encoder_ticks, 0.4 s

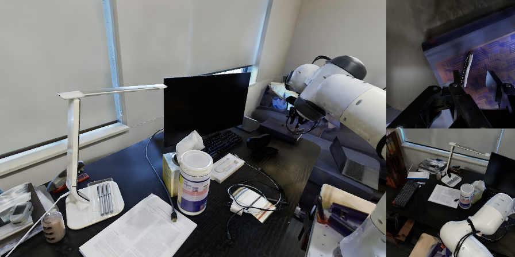R joints -26 75 -66 -71 75 111 25, 350 -696 112, 11 -9 -99, 89 -43 14, 39. Camera 235 553 596, 50 -73 -47, -80 -60 8
1752,2902,1298,1245,2896,3316,2331,39

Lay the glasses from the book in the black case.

1736,2941,1306,1277,2908,3351,2342,40
